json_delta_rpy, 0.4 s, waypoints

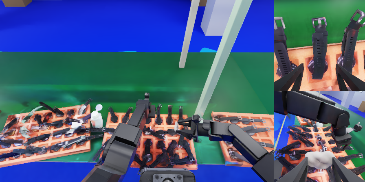R 451 -129 210, 29 91 -29, 96 -26 13, 40. L 629 5 62, 33 -16 -93, -14 -98 12, 58. Camera -8 48 917, 70 2 -71, 2 -100 -1

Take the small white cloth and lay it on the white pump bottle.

{"right": {"position": {"x": 1.1, "y": 8.0, "z": 0.4}, "rotation": {"roll": 1.2, "pitch": 0.1, "yaw": 0.4}, "grip": 0.30}, "left": {"position": {"x": -45.7, "y": 29.4, "z": 72.9}, "rotation": {"roll": -16.3, "pitch": -2.3, "yaw": -0.1}}}
